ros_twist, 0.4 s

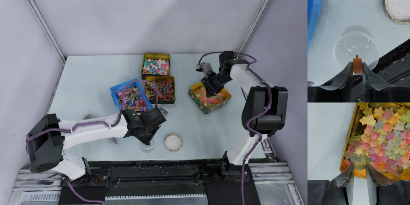R 374 -284 106, 27 33 -91, 72 -70 -4, 18. L 146 34 94, 30 -24 -93, -64 -77 0, 13. Camera -142 16 859, 53 -2 -85, -3 -100 1

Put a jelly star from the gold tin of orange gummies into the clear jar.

right_twist: {linear: {x: 0.000, y: 0.000, z: 0.000}, angular: {x: 0.00, y: 0.00, z: 0.00}}
right_gripper: {position: 0.000}
left_twist: {linear: {x: -0.005, y: -0.002, z: -0.073}, angular: {x: 0.00, y: 0.00, z: 0.00}}
left_gripper: {position: 0.000}
